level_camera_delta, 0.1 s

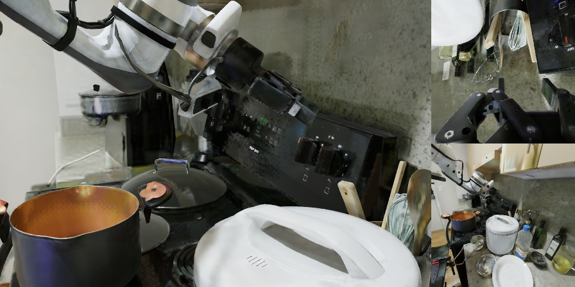R 149 123 648, 80 54 -26, 32 -1 95, 55. Camera 494, 0 25 97, 100 0 0

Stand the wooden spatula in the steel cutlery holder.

R502504501500500501499
